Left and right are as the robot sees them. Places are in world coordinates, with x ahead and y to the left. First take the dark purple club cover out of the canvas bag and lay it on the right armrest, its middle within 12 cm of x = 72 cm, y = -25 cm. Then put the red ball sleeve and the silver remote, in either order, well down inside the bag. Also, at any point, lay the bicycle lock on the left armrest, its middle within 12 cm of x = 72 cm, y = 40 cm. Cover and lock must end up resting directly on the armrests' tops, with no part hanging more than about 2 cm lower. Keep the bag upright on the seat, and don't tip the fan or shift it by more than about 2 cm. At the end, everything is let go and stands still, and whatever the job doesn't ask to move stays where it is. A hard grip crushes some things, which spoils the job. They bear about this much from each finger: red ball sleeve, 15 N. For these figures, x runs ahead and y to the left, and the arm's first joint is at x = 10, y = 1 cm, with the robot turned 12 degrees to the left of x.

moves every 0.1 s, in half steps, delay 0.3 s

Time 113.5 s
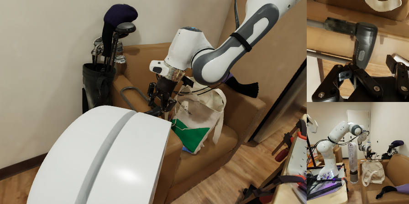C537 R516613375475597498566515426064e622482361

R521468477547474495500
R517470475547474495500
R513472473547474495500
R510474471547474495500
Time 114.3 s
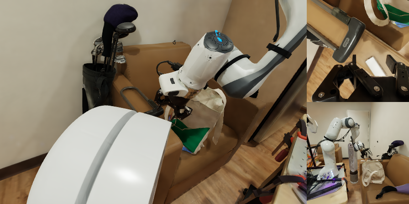C537 R526607363479592534586534462064e618467336

R494476472553476493484
R490476470553476493488
R487476469552476495500
R481476466552476495500
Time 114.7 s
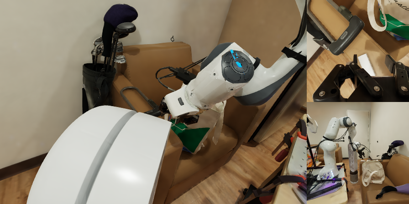C537 R529606356479584550593534482056e617465326

R478478464552476495500
R475480461554476496500
R470486456552476495500
R469492451552476495500
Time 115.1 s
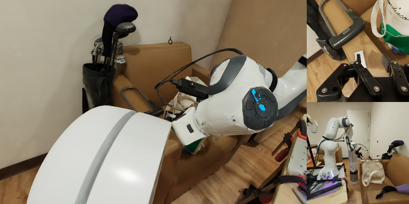C537 R532604350477572566596528502048e616464318

R465496449552476495500
R462496450550476494500
R458498454543478495500
R453498461538480496500
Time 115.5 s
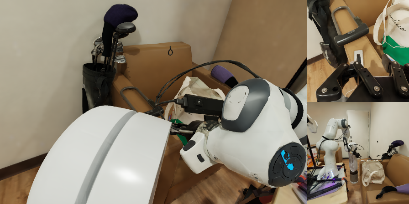C537 R534602343473556578596520519048e614466309

R449498472528486498500
R447498476524488501500
R446498478522488500500
R447498476522488500500
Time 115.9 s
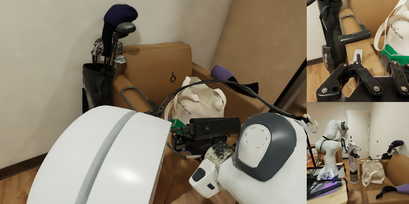C537 R535602337468542585595510531048e611470302

R449498472521488502500
R451500469521488502500
R451500469521488502500
R451500473516490504500
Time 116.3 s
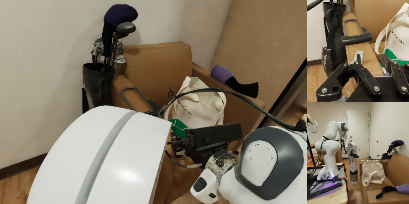C537 R535602335466536587594504535048e610473299

R452500480512492504500
R452500485509494504500
R453498487506494505500
R453498487506494505500
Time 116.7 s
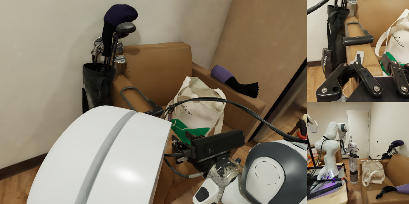C537 R535602332464531588592500538048e609475296

R453498487505494507500
R459500488505496507500
R469502491504498506500
R479500492
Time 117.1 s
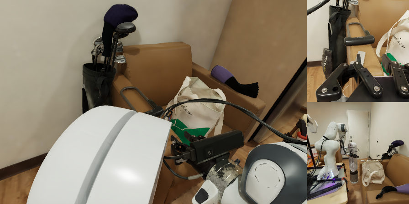C537 R533602332463529588592499540048e608475296

R489500495
R496498498
R502496501
R504496502
